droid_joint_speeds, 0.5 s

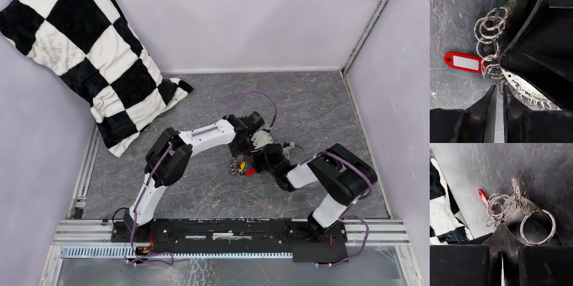R joints 34 97 20 41 7 95, 297 -83 15, 73 37 -57, -52 -24 -82, 0. L joints -51 126 99 -47 0 24, 296 -42 26, 16 -21 -96, -96 -26 -11, 6. Camera -167 14 956, 48 3 -88, 1 -100 -3

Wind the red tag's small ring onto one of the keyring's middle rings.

[0.01, 0.00, 0.00, 0.00, 0.00, 0.00, 1.00, -0.01, 0.00, 0.00, 0.01, -0.01, -0.01, 0.92]
